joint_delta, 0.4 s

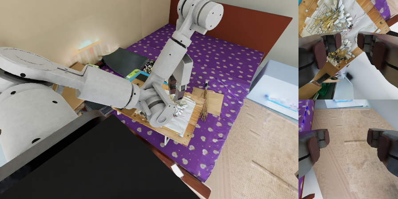R joints 110 -89 72 83 -10 -57 -158, 717 -437 -7, 73 -3 -68, -4 -100 0, 101. L joints -137 -113 100 -94 12 142 14, 523 318 197, 5 -2 -100, -50 -87 -1, 49. Torso joints 330. Base. Head 45 50. Camera 44 47 798, 46 45 -76, 70 -71 0

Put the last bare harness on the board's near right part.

L453556478688434329319506 B500500499 E499500
